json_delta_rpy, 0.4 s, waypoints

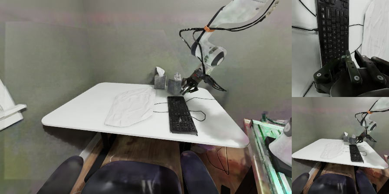R 486 -234 118, 48 34 -81, 75 33 58, 19. Camera 301 544 440, 48 -77 -42, -85 -53 1

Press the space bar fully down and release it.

{"arm": {"position": {"x": 13.8, "y": 1.0, "z": 7.4}, "rotation": {"roll": -7.4, "pitch": 7.4, "yaw": -2.3}, "grip": 0.00}}
